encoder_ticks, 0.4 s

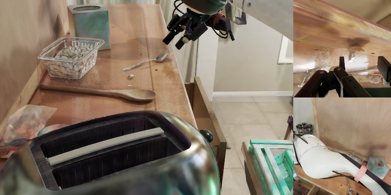R joints -36 71 -75 -83 94 58 -145, 271 -566 339, 61 46 -65, -59 81 1, 54. Camera 323 518 702, 2 -89 -45, -100 -3 0
1641,2852,1190,1101,3121,2707,400,54

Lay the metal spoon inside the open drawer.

1687,2865,1198,1055,3144,2731,390,54
